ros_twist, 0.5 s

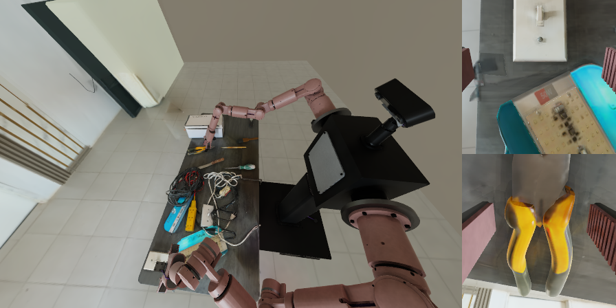R 670 -295 22, 34 14 -93, -38 93 0, 62. L 654 420 126, 50 0 -86, 0 -100 0, 80. Camera 390 376 865, 7 -60 -80, -99 -12 0

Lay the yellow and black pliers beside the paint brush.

right_twist: {linear: {x: -0.001, y: 0.000, z: -0.011}, angular: {x: 0.01, y: 0.01, z: -0.01}}
right_gripper: {position: 0.063}
left_twist: {linear: {x: 0.000, y: 0.000, z: 0.000}, angular: {x: 0.00, y: 0.00, z: 0.00}}
left_gripper: {position: 0.081}
